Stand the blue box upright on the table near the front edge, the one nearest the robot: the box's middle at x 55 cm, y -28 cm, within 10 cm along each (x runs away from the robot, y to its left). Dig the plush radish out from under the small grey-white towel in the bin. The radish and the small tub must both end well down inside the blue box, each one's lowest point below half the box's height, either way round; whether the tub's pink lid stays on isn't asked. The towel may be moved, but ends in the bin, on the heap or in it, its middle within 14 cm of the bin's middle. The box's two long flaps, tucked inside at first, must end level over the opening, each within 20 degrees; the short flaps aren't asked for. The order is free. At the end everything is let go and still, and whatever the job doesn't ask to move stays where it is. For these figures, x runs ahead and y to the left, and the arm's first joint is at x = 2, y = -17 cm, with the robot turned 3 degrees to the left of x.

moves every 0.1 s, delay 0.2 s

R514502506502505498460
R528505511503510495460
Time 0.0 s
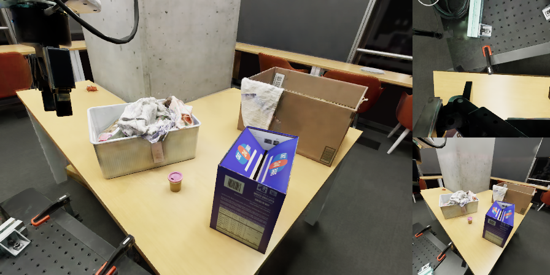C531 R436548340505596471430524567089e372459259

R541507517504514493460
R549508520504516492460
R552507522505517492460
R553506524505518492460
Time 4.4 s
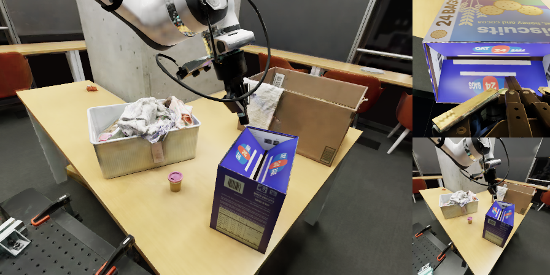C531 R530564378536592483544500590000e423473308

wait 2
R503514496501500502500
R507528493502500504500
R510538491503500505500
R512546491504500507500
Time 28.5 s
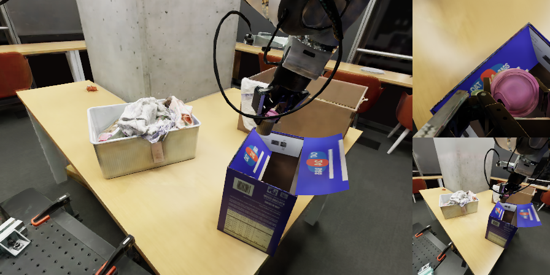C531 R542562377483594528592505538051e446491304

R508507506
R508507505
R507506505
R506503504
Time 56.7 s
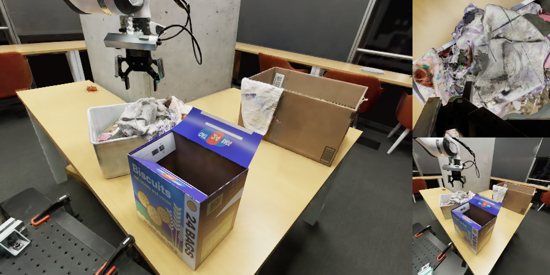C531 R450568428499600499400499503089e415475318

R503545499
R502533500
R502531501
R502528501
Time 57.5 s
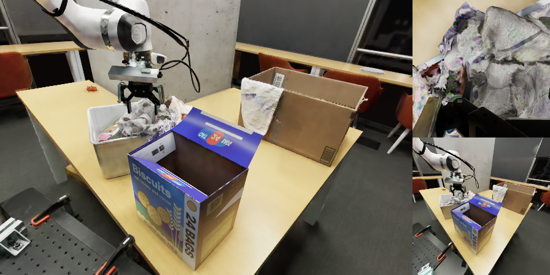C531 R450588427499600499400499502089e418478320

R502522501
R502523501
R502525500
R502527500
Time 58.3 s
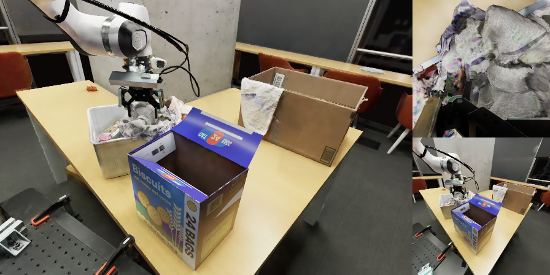C531 R450591427499600500400499503089e419479321

R502521500
R502520500
R502520500
R502520500
R502520500
R502520500500500499460
R502520500500500499460
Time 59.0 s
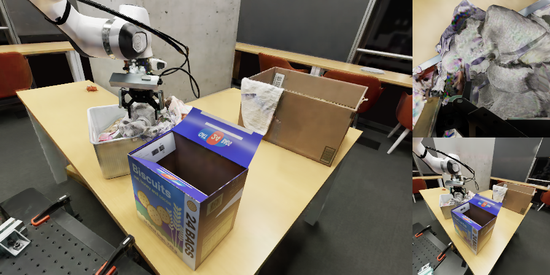C531 R450592427499600500400499503089e419479321

R502520500500500499460
R502521499500501500460
R502523499500501500460
R501525498499500500460
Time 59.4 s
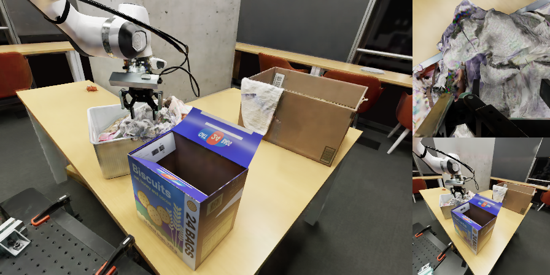C531 R450591427500600500400500502067e419479321

R501528497499500500460
R501528497499500500460
R501528497499500500460
R501528497
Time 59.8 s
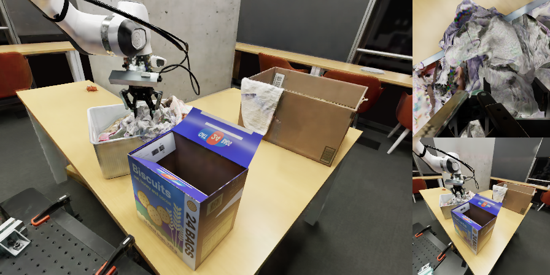C531 R450590428500600501400500503051e418479321

R501528497
R501528497
R501528497
R501528497
R501528497
R501528497
R501528497
R501528497
R501528497
R501528497
R501528497
R501528497
R501528497
R501528497
R501528497
R501528497
R501528497
R501528497
R501528497
R500509497
R500491496
R499472495
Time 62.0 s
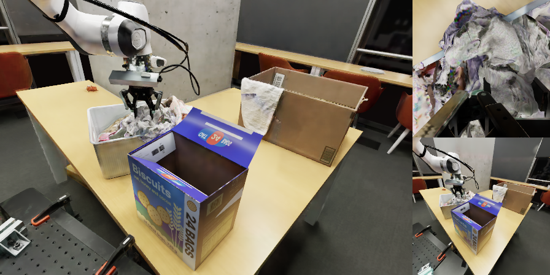C531 R450590428500600501400500502051e418479321

R499454495
R498438498502500499490
R497428501505500498490
R494428505507499498490
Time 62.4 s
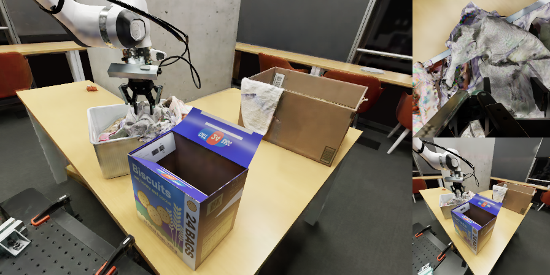C531 R451583427502600500400502503051e416476319

R491431507507499497490
R482449514504499500490
R474465522
R475482523500499503490
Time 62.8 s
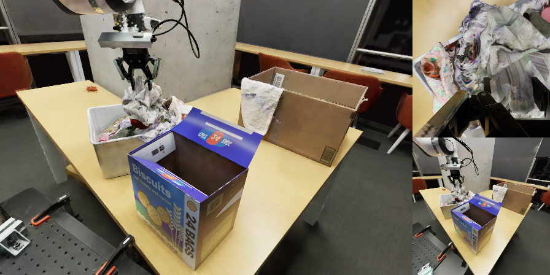C531 R450562429507600506400506504051e411471314

R471495529498500504490
R470503534497500505490
R467507540497501505490
R477508534498501504490
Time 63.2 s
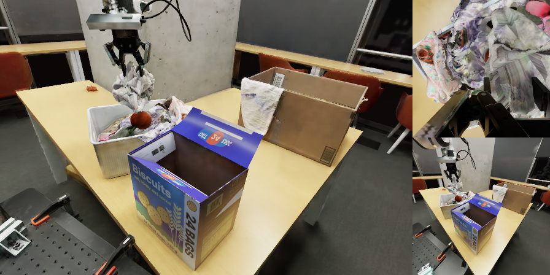C531 R442554434506600505400506503051e409470315

R478511535498500503490
R477513536497500503490
R477513535497500503490
R480525531498501502490
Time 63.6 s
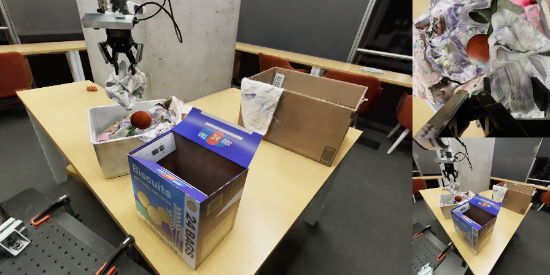C531 R433556441502600502400502503051e409476322

R485536527
R491538520
R496542516
R500545514
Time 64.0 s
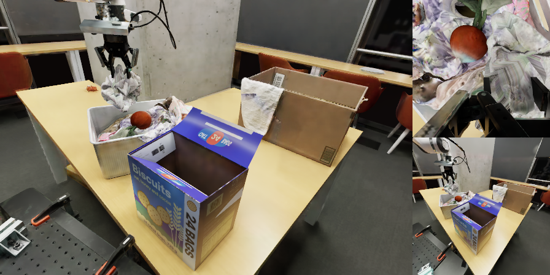C531 R427562447500600499400500503051e410482329

R501548512
R501537510
R501533507
R500530505
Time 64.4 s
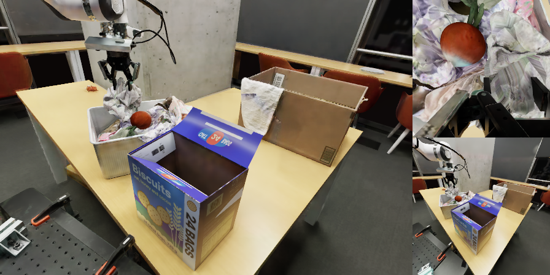C531 R426574450499600498400499503051e411487333

R501532504
R501535503
R502529502501499498531
R502521503501499498530
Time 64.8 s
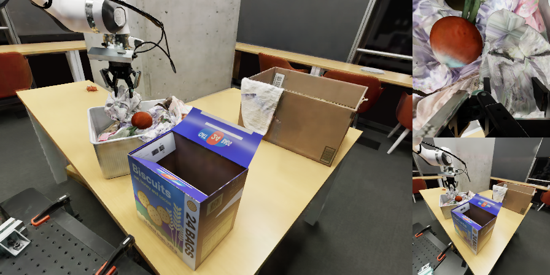C531 R426581451498600499400498503051e412489334

R502512503501500498530
R502507504502500498523
R501506504502500498514
R501506504502500498505
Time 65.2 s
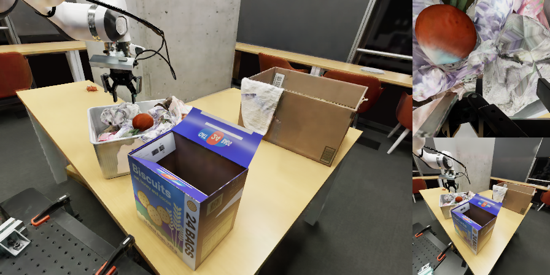C531 R426586450498600498400498503071e413491335

R500505502
R499504501
R499502500
hold
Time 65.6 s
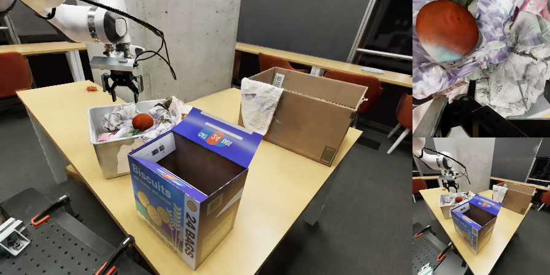C531 R426587451500600500400500503081e412491336

hold
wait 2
R499479497
R497459495
R500448488501501501500
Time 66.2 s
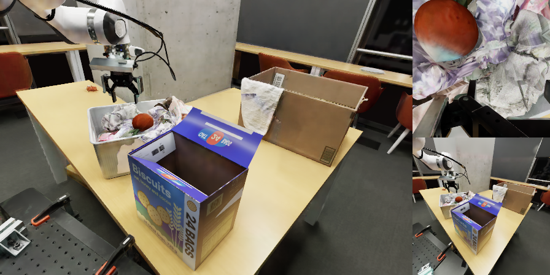C531 R426588452500600500400500503081e411490336

R501446479501502501500
R507461466504507501465
R513479455507510501465
R512492458507510501467
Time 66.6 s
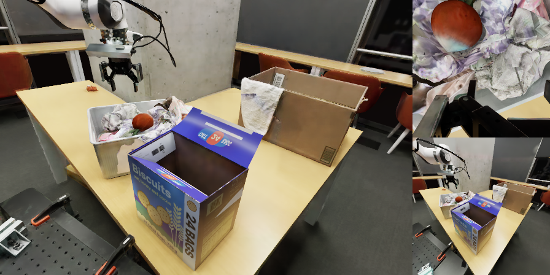C531 R428574451502600504400502505079e410485331

R513500454508510501477
R511502455508510501487
R510502457508510500500
R505500466506508500500
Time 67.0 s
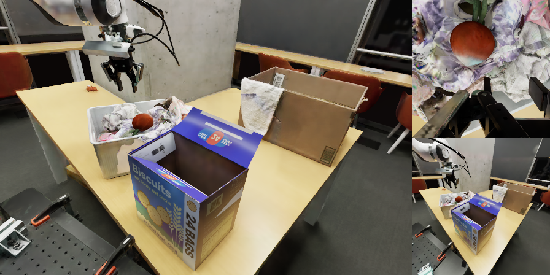C531 R434571441504599512401502515048e409474320

R503499470505507500500
R502498475505506500500
R503499479505505501500
R503499481504504501500
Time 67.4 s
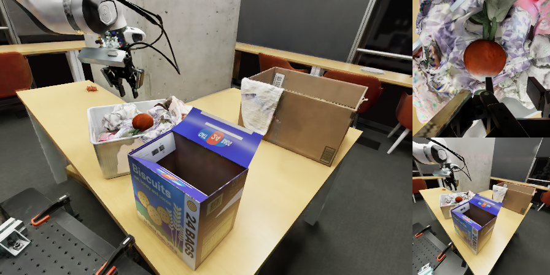C531 R438572432506598518403502524046e406468312

R503498485503503501500
R502498487503503501500
R501498490503503501500
R501498490503503501500
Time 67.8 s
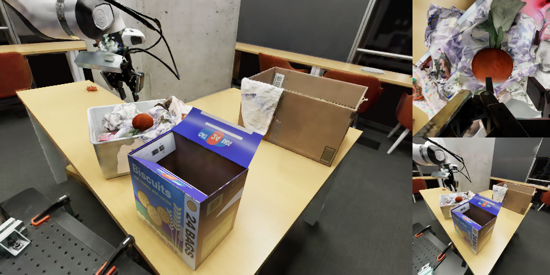C531 R440572427508597521404501529046e404465307

R501498491503502501500
R499498493
R498498496
R497497498
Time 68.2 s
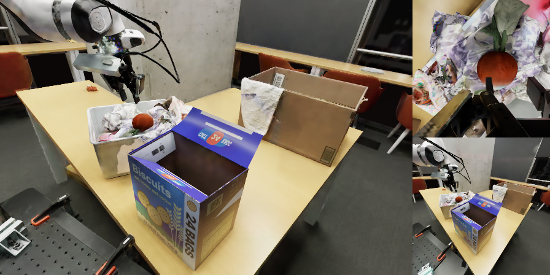C531 R441573424509597524405501532046e403464305

R497497500
R497497501
R497498502
R497498501
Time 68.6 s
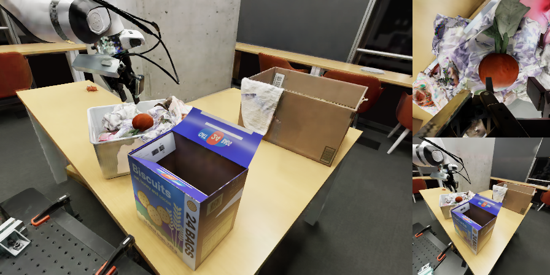C531 R441573423509597524405500532046e403463304

R498499501
R498499501
hold
hold
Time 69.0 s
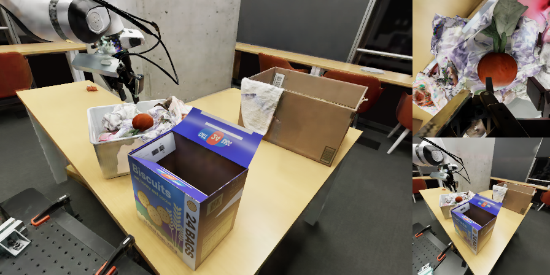C531 R441572424508597525405499533046e403463304

hold
hold
hold
R501515501505500498500
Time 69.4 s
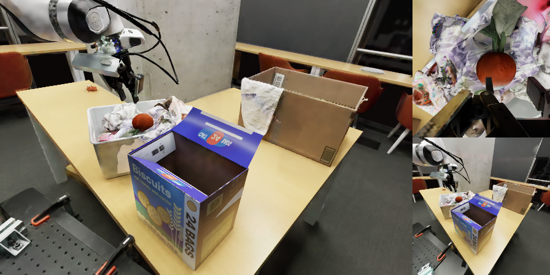C531 R441572424508597525405499532046e403463304

R502530502509500497500
R502544501512499496500
R503540500509499496500
R504543501510500496500
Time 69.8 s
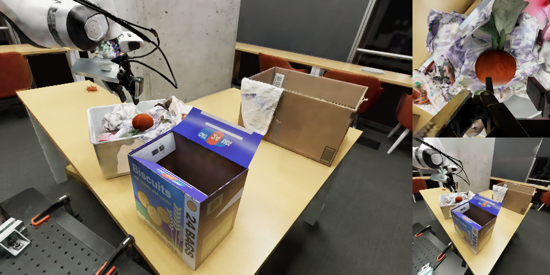C531 R441575424509595531405499531046e403464304

R505543504512500495500
R503547506514500495500
R499539505510500497500
R497537507505500499500
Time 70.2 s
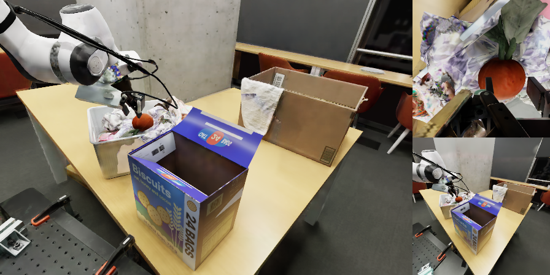C531 R443587424513590542404500530046e406466308

R497532510
R499529512
R500527513
R501524514
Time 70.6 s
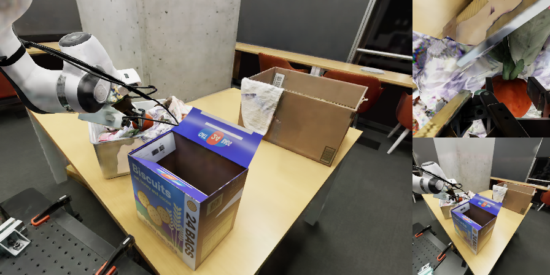C531 R442597423514587547404500529046e408470314

R501518513
R501517512
R501516511
R501517511
